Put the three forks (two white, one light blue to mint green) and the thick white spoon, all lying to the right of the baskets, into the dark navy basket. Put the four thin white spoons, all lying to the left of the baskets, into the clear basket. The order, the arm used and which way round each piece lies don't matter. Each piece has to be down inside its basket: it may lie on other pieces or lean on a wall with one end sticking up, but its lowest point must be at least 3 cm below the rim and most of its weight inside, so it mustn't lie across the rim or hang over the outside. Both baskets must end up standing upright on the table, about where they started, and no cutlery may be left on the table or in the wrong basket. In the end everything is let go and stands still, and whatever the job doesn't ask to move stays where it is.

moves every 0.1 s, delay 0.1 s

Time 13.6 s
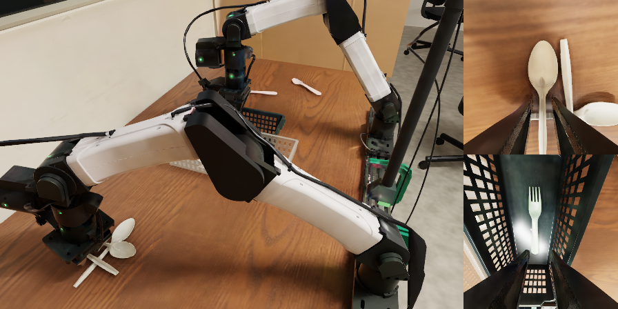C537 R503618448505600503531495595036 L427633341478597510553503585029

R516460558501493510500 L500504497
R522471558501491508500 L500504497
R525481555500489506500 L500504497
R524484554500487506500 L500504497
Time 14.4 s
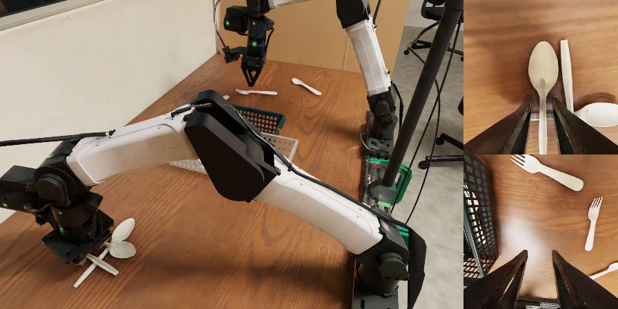C537 R519611491497600504520497598038 L426633341478597510553503585029

R519482553501487508500 L502504498499500499471
R516484554502488508500 L503503500500500499491
R516490554501489507500 L503503501500500498493
R515501545499490505500 L504492501500500498493
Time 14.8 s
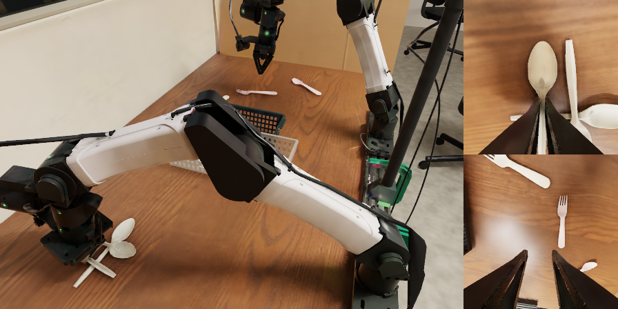C537 R527609511491599505513496599038 L426633340477597508553505585008

R512505539499491504500 L503481501500500499493
R505510525499493504500 L501465501
R499514515500495504500 L495450501
R495513506500496505500 L487445502501500506493
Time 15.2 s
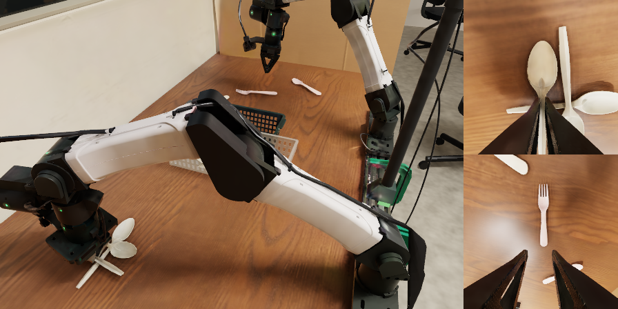C537 R531615522490599505508495600038 L431629340486599508553501585008

R498515499498498503500 L483448503501500509493
R501511496497499502500 L486467502501500508493
R500504497497500502500 L491481502501500505493
R499500498497500502500 L492486502501500504493
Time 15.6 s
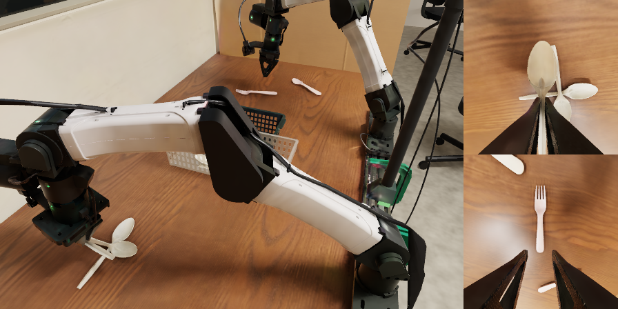C537 R531619522489599506505495600038 L429620340482598508553503585008

R499499498497500502500 L492485501501500505493
R499499499498500502500 L491484502501500506493
R499498499498500503500 L491483502501500505493
R499497499 L493484501501500505493
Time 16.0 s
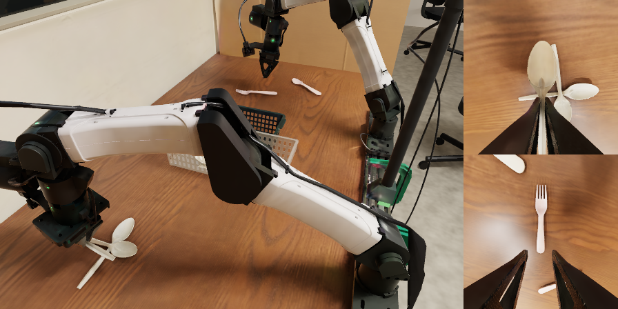C537 R531619522489599505505496600038 L428620340482598508553503585008

R499497499 L494487501501500504493
R499497499 L498494501
R499498499 L499494501
R500498500 L499494501
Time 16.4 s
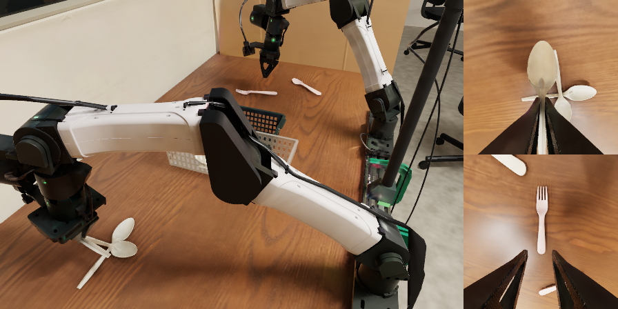C537 R531619522487599503505498600038 L427618340479598508553504585008

R500498500 L499494501
R501498500 L499494501
R501498500 L499495501
R500498500 L500496500
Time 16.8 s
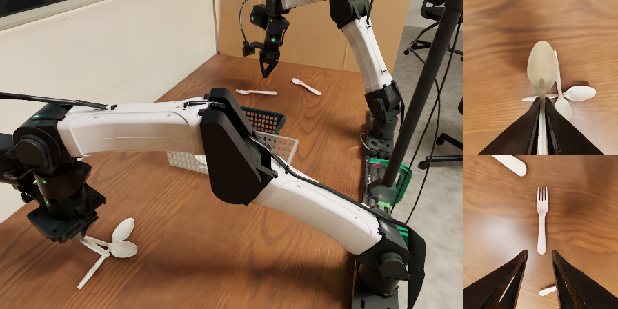C537 R530619522487599503505498600038 L427617340479597508553504585008

R501498500 L500497500
R501498500 L501498500
L501498500
R500498500 L500498500
L500498500
R500498500 L500498500
R500498500
hold
L500498500
hold
R500498500
R492510500 L506495506
R483522501500499500500 L512492513
R478537501 L523488525
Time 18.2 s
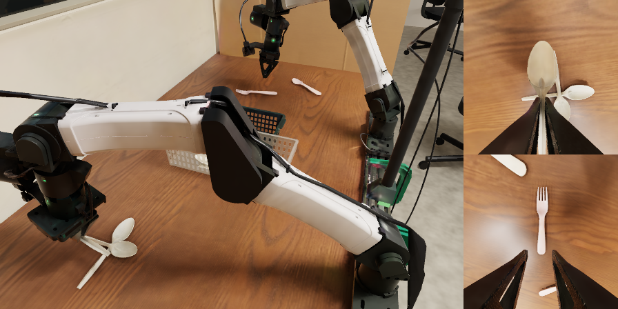C537 R529619523486599505505496600038 L428616340478597509553504585008

R477553499499498498500 L530486535499498500493
R484556496497499496500 L539485547499497498493
R495551493496500495500 L543486551499496498493
R499540495497501496500 L545489549498494498493
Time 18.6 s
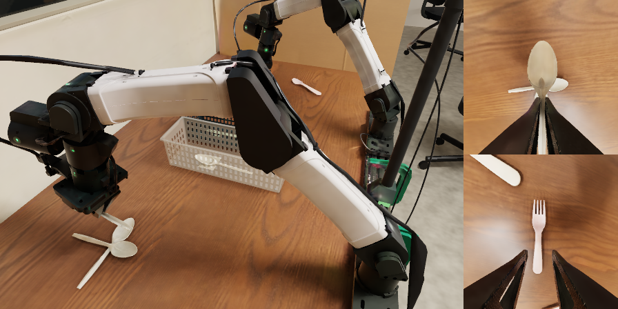C537 R524630523484599505503495600038 L439608354478597510553503585008

R500534497498501497500 L545492546498492498493
R500528496497500496500 L545496546497490498493
R501525495497500496500 L545500546497490498493
R503523498497501496500 L546503546497489498493
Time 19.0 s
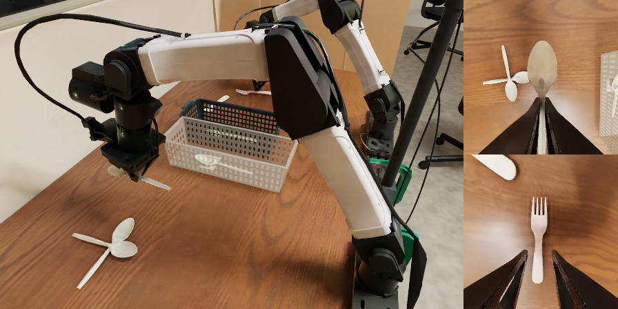C537 R524633524484599505503495600038 L454603371479597509550503586008

R505520500497502496500 L545506545497489498493
R504520500497502496500 L545507544497489498493
R502520498497501497500 L544508544497489498493
R502520498497501497492 L545509544497489499493
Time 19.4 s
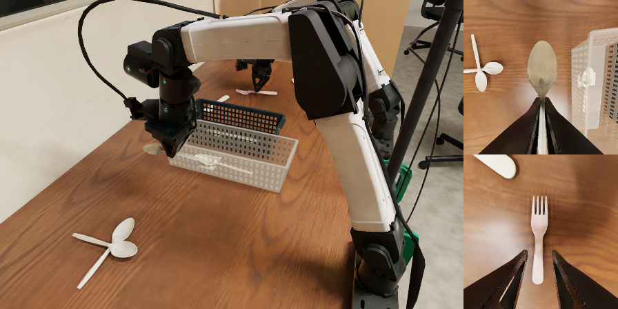C537 R524633523484599505503495600038 L467602386480598508546502589008

R502520498497501497492 L546509543497489499493
R502520498497501497465 L546512542496490499493
R502520498497501497469 L545514542496490499493
R502516499498501497491 L540524538496491500493
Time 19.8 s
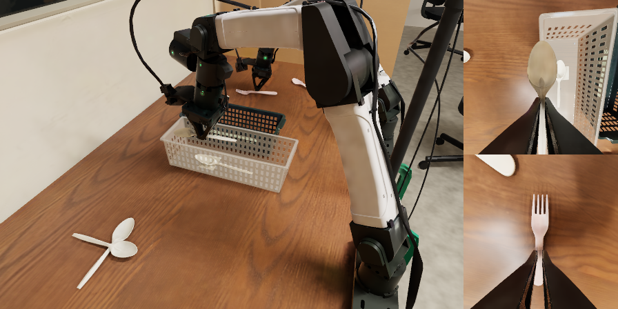C537 R524635523485599504503496600000 L485602405481598507542502591008

R501513499 L533534536496492500493
R501501499 L520550524496493500493
R501490499 L513567511493494499493
R501474499 L508572497491495498493
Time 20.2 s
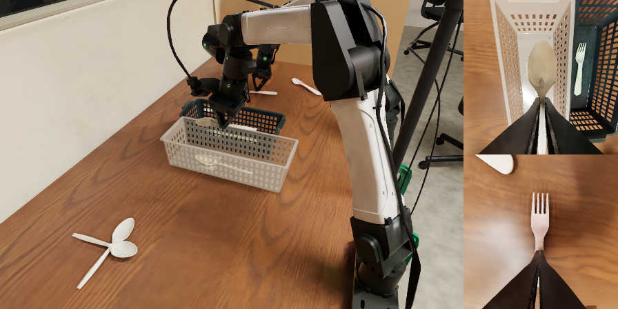C537 R524635523486599503504497600000 L493608417478597511538498592008

R500458501 L506568492490496497493
R494452507504500503500 L505556492491498498493
R491454509505500504500 L504548493492499498493
R493464507505500504500 L505538492492499499493
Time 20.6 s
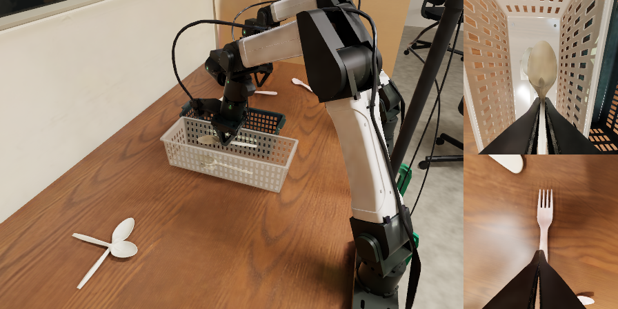C537 R526628521490600499504501600000 L493619417479597509536499593008

R494472507505500504500 L505533491492499499493
R495478505504500503500 L505529492492499499493
R495478505504500503500 L505528493492499499493
R495479505504500504500 L505528493492499499493
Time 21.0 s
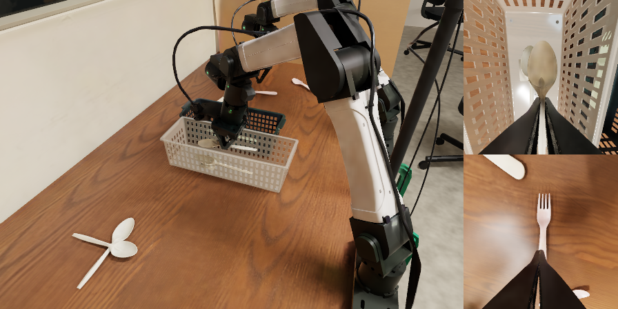C537 R525626522490600500504501600000 L493621417479597509536499593008

R496481504504500503500 L505527493492500499493
R497482503503500503500 L505523493494500499493
R497483503503500503500 L502513495496500499493
R497485502503500503500 L500504498
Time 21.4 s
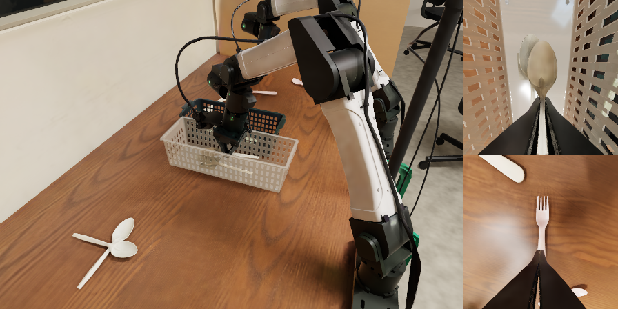C537 R525624523489599501504500600000 L495627415480598503536505593008

R498488501503500502500
R499492501
R500498500
R500502500
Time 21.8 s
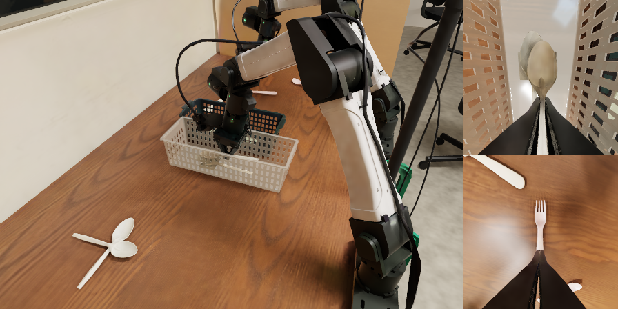C537 R524620523487599503505497600000 L495628415480598502536505593008

R500503499
R500503499
R500503499 L500499502
R501503500 L499499502
R501503500 L499498502
R501503499 L499498502
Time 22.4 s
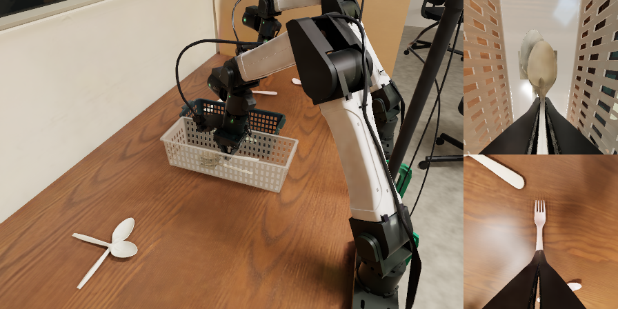C537 R524620523487599504505497600000 L495628415481598501536506593008

R501503499 L499498502
R501503498
R501503498
R501502498
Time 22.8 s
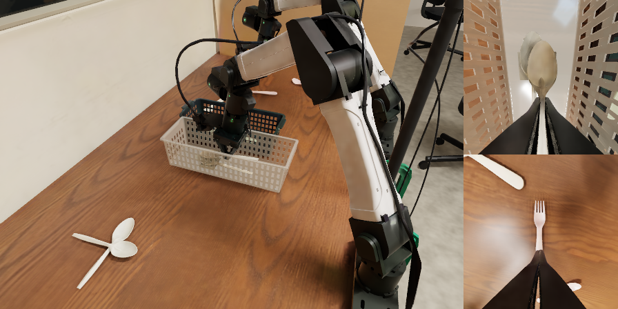C537 R524621523487599504505497600000 L495628415480598502536505593008

hold
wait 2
R500508500499500500539 L500499500501500500514
R500514499499499500539 L500499500501500500513
R499524499499499500522 L501486500501500500510
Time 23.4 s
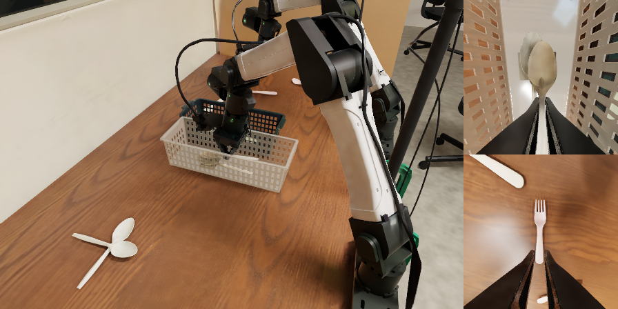C537 R524622523487599504505497600039 L495628415480598502536505593019

R499531497 L501474500
R500531497 L496452498
R501530496 L491435497503500502500
R500527497 L474434483505500504500
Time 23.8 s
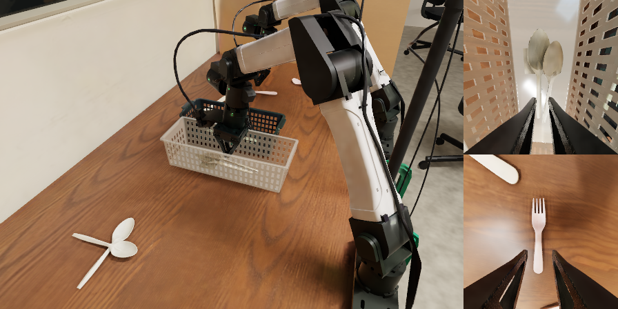C537 R524629524486599505505495600039 L496620413484599497536509593019

R501526496497499498500 L458438468507500505500
R501525496497499498500 L443455449505500505516
R501527495497499497500 L439470439503502504516
R501526495497499497500 L442481438502504504508
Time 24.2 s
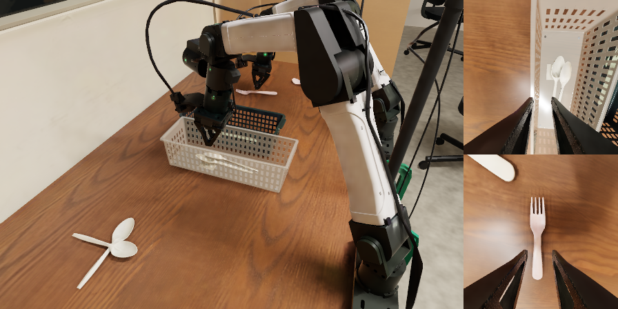C537 R524631524485599506505494600039 L483608403481598500532506595031

R501527495496499497500 L444483439502506504500
R502525495496499497500 L444483441503506504500
R502523495496499497500 L441482442503506505500
R502521496496499497500 L441487442502506504500
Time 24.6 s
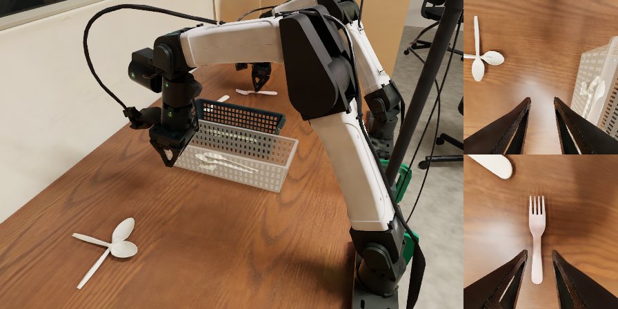C537 R524634524485599506505495600039 L460603379477597502530505595035

R503520497497500497500 L444498440500507501500
R502520497497500497500 L448508442499507499500
R502519497497500497500 L449511444500507499500
R503518496497500497500 L459518457500506500500
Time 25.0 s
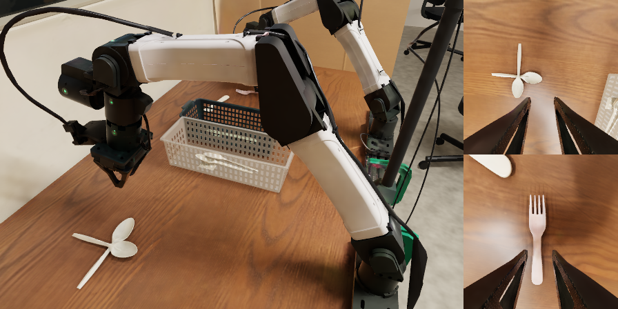C537 R524634524485599506505495600039 L443602361476597502531506595035

R502518496497500497500 L469525469501506500500
R502518496497500497500 L485528485501505500500
R502516497497500498500 L492528495501505500500
R501510498 L501519497501503499500
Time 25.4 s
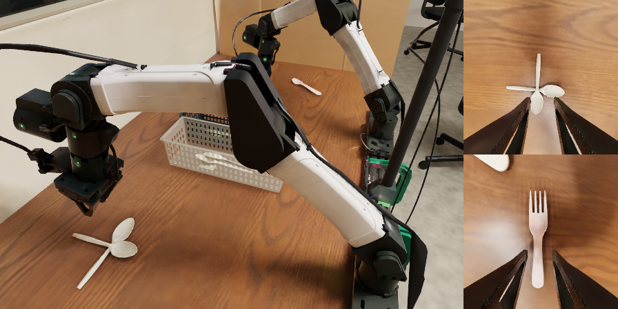C537 R524637523487599505505496600039 L433609351475597503534506594035

R500504499 L505514496500502497500
R500502499 L505508496
R500502499 L504505496
R500502499 L504505496
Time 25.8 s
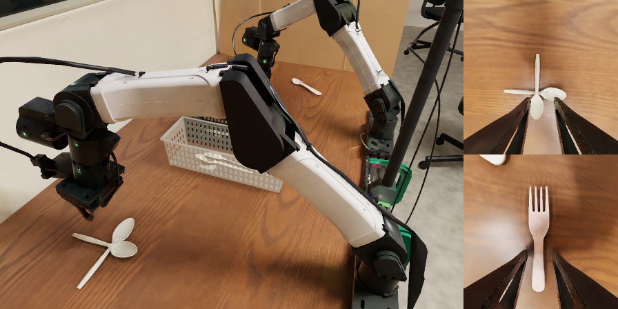C537 R525638523487599504505497600039 L433612352475597503535506593035

R500502499 L504505496
R500502499 L502503496
R500502499 L500501497
R500502499 L500499497
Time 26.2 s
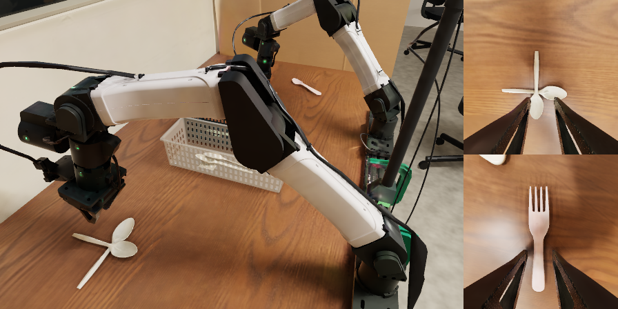C537 R525638523487599504505497600039 L433614351477597503536505593035

R500502499
R500502499
R500502499 L499497500
R500502499 L499497500
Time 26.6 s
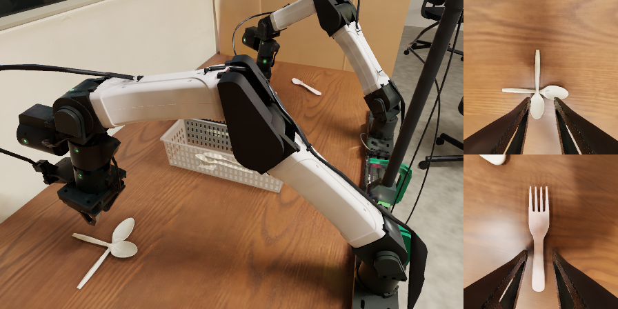C537 R525638523487599504505497600039 L434614351478597503536505593035

R500502499 L499498500
R500502499 L499497500
R500502499 L499498500
R500502499 L499498500
R500502499 L499498500
R500502499499500500461 L493510499
R500502499499499500461 L487522497
R501502501500500499486 L485538496500501499500
R501502501500500499486 L487555496500502497500
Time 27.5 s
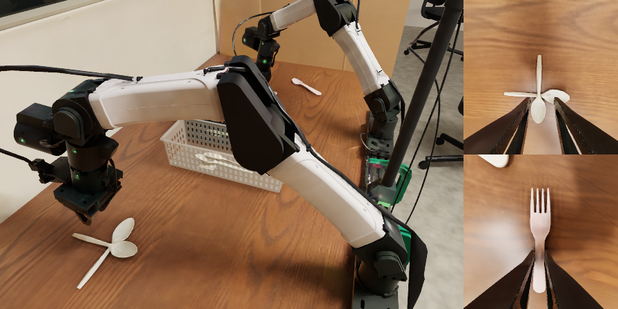C537 R524638523486599503505498600015 L430616350474596504535506593035

R501501501500500499486 L493553498500502496500
R501501501 L501544499499501496500
L505534500499501495500
L506531500499501495500
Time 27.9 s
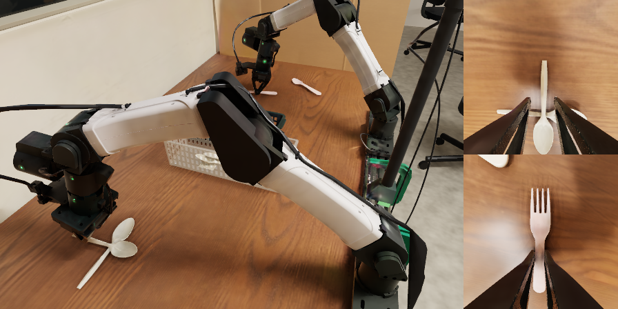C537 R524638523486599503505498600015 L427627349473596505536506593035

R501494501 L506527500499501496500
R501487501 L507524500499501495500
R500475501 L507521500499500495500
R499462502 L506518500499500495500
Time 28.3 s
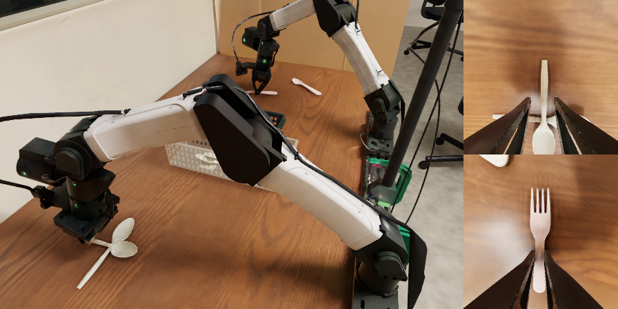C537 R525637522489599500505500600015 L427629349473596505537506593035

R495454506504500503490 L506518500499500495500
R492449510506500505490 L506518500499500496500
R492452509506500505490 L505514501499500497500
R492454508506500505490 L503508501
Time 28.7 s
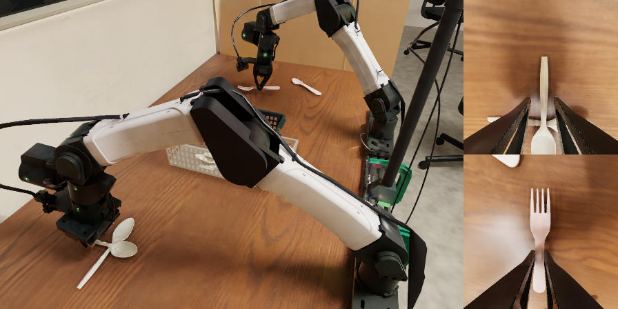C537 R526631521492600499505502600015 L428632349476597504537505593035

R493461508506500506490 L502505501500500499492
R493468507506500506490 L501504501500500499492
R494471505505500505490 L501502501500500499468
R495471504505500505490 L501502502500500499472
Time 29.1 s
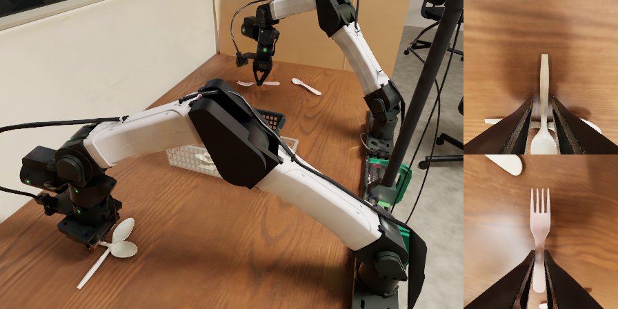C537 R526628522492600499505501600015 L428633349476597504537506593009

R494471506505500505490 L502502502501500499492
R494471505505500505490 L501502501501500499492
R494472505505500505490 L501502501501500499492
R496477504504500504490 L501502502
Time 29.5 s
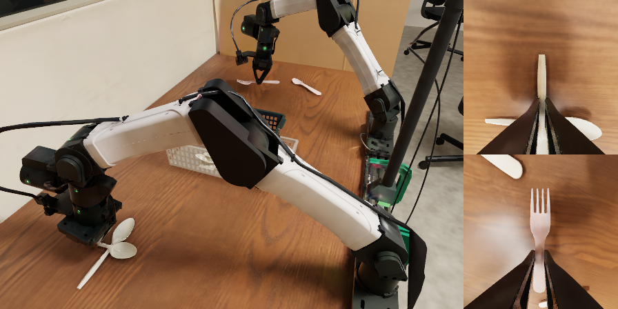C537 R525625523490600500505500600015 L428633349476597504537506593009

R497482503503500504490 L501491502
R498491501 L501480502
L498464501
R500503499 L494450501500500504492
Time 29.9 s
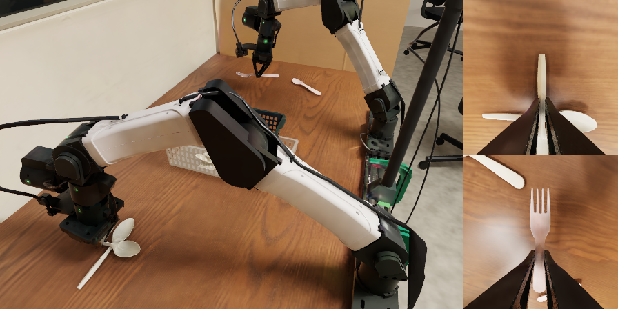C537 R524620523487599504505497600015 L431631349483598504537503593009

R500504499 L488447501500500507492
R500504499 L487453500500500508492
R500503498 L490468499500500507492
R500504498 L492480499500500505492
